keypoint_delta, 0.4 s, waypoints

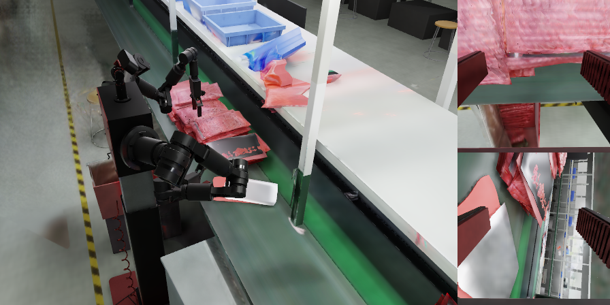R -94 1185 1554, 49 24 84, 13 -97 21, 84. L -182 1127 2048, 2 100 -2, 36 -3 -93, 86. Camera 1303, 0 56 83, 100 0 0

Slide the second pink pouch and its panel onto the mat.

done
